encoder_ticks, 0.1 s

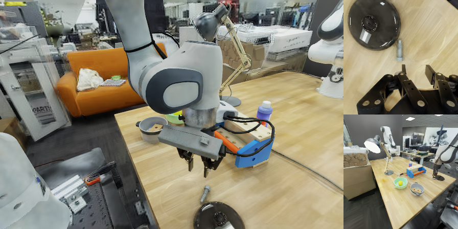R joints -9 14 0 -153 -2 167 -35, 401 -67 64, -1 -2 -100, -45 89 -1, 44. Camera 161 -336 451, 45 75 -49, 84 -53 -5
1949,2204,2044,302,2026,3949,1648,44

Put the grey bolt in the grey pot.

1906,2238,2059,327,2045,3956,1593,45
